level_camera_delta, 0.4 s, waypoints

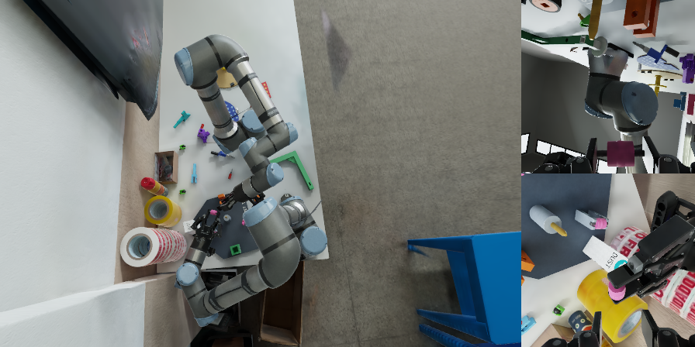R -162 1168 181, -70 66 -27, -33 -63 -70, 39. L -205 1221 153, 30 18 94, -95 16 28, 44. Camera 1429, 0 96 26, 100 0 0

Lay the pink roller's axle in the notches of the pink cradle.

R457541481499499502501 L497499500500500499460
